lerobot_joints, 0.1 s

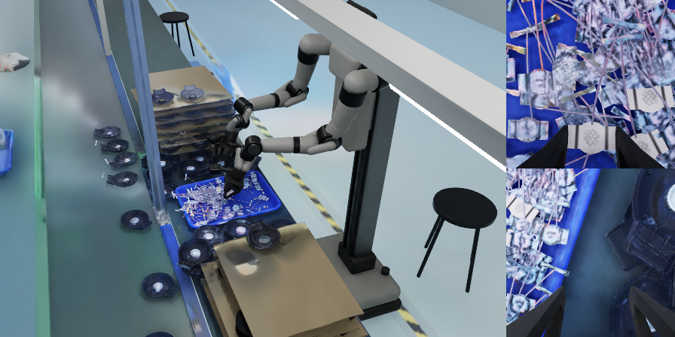R joints 1 26 -13 -112 13 71 -9, 517 -173 85, 41 17 -90, 38 -93 0, 54. L joints 4 -15 -16 -86 -15 64 -1, 552 2 42, 43 -12 -90, -28 -96 0, 38. Torso joints 709. Base. Camera 970 1531 1245, -27 -78 -56, -94 33 0
{"right_j1.pos": 0.7, "right_j2.pos": 25.7, "right_j3.pos": -13.1, "right_j4.pos": -112.5, "right_j5.pos": 13.4, "right_j6.pos": 71.0, "right_j7.pos": -9.5, "right_grip.pos": 61, "left_j1.pos": 3.6, "left_j2.pos": -14.7, "left_j3.pos": -16.3, "left_j4.pos": -85.7, "left_j5.pos": -15.3, "left_j6.pos": 64.3, "left_j7.pos": -1.2, "left_grip.pos": 42, "t1.pos": 708.7, "forward.pos": 0.0, "left.pos": 0.0, "turn_left.pos": 0.0}

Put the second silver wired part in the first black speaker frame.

{"right_j1.pos": 0.7, "right_j2.pos": 25.7, "right_j3.pos": -13.1, "right_j4.pos": -112.5, "right_j5.pos": 13.4, "right_j6.pos": 71.0, "right_j7.pos": -9.5, "right_grip.pos": 62, "left_j1.pos": 3.7, "left_j2.pos": -14.3, "left_j3.pos": -17.5, "left_j4.pos": -90.3, "left_j5.pos": -15.1, "left_j6.pos": 68.7, "left_j7.pos": -1.2, "left_grip.pos": 0, "t1.pos": 708.7, "forward.pos": 0.0, "left.pos": 0.0, "turn_left.pos": 0.0}
